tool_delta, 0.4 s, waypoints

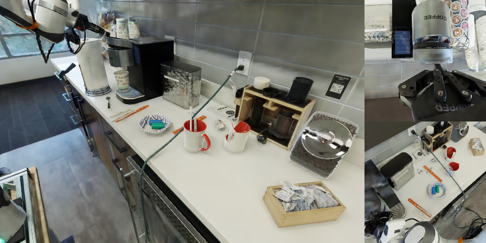R -393 143 1066, 61 45 65, -71 -5 70, 0. Camera 515, 1 54 84, 100 -1 0

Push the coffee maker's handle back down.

R504504450499502501544
